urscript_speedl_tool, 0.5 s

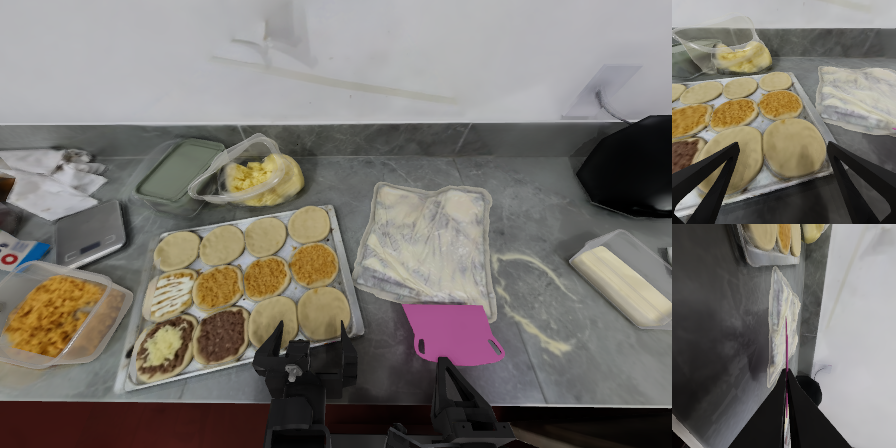R 159 417 14, 0 32 95, 1 -95 32, 1. L -47 429 68, 0 38 93, 100 0 0, 99. Camera 493, -1 84 54, 100 1 0

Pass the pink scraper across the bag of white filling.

speedl(in_tool([0.010, -0.059, -0.083, -0.20, -0.01, 0.01]), a=5) # right
rq_move(255) # right
speedl(in_tool([0.000, 0.000, 0.000, 0.00, 0.00, 0.00]), a=5) # left
rq_move(2) # left
